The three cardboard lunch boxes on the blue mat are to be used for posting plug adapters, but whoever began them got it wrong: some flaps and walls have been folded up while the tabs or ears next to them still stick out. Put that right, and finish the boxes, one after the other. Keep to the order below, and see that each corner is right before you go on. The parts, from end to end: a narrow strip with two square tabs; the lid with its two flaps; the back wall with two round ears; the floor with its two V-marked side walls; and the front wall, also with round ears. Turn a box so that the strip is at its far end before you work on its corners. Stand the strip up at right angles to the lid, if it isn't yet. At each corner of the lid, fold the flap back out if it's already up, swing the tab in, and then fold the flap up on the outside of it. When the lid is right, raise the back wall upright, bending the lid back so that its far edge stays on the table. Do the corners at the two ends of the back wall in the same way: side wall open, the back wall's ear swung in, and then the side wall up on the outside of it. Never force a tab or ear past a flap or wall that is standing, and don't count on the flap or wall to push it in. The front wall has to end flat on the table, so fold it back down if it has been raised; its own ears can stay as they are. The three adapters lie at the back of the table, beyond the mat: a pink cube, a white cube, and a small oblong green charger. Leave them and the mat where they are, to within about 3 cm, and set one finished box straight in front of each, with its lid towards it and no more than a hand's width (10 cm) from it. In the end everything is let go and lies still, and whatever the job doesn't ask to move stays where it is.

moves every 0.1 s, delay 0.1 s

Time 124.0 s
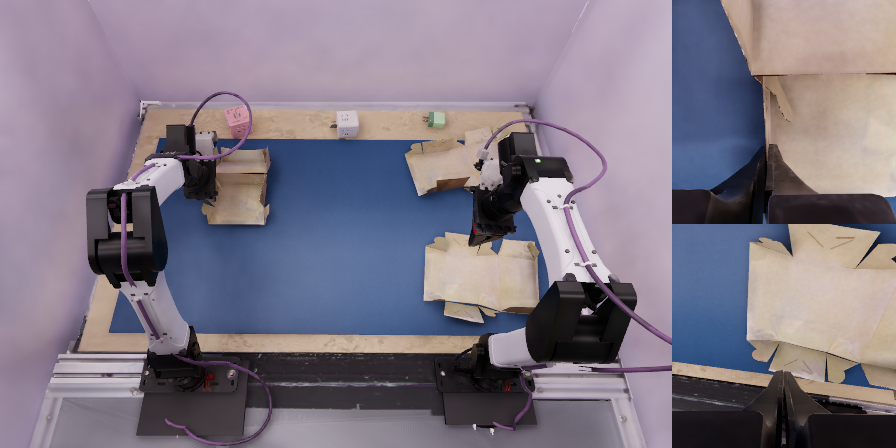C562 R566706350484597519599517499000 L416736397507588546600493498002

L481501528
L494498515501501499499
L501495508501501500499
L504495504
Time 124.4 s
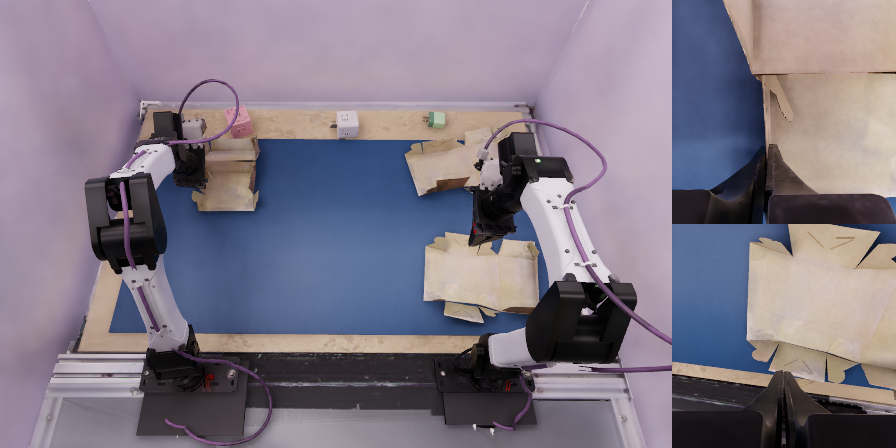C562 R566706350484597519599517499000 L410736405507588547600493499002

L504496504
L504496504
L504496504
L504496504
L504496504
L503496504
L501496503
L501496503
L501497503
L501498502
